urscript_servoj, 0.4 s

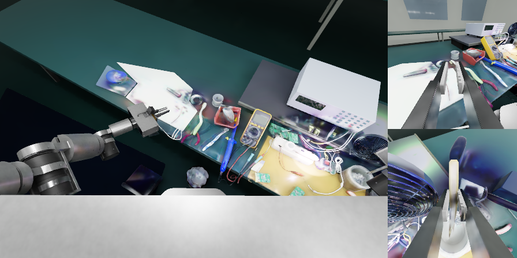R joints 87 -57 71 81 -18 -66 -84, 302 -782 166, 31 -65 -70, -90 -43 0, 11. L joints -115 -98 151 -6 0 -52 -19, 557 130 158, 56 -80 -22, -82 -57 1, 12. Torso joints 33. Base. Camera 83 2 870, 47 0 -88, 0 -100 0
servoj([1.5200, -1.0029, 1.2409, 1.4153, -0.3143, -1.1519, -1.4716]) # right
rq_move(217) # right
servoj([-2.0146, -1.7043, 2.6399, -0.1023, -0.0051, -0.9015, -0.3379]) # left
rq_move(216) # left
set_torso([0.033])
set_base([0.000, 0.000, 0.0000])

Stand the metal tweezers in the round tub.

servoj([1.5188, -1.0333, 1.2267, 1.3636, -0.3559, -1.1174, -1.4342]) # right
rq_move(255) # right
rq_move(217) # left
set_base([0.000, 0.000, 0.0001])
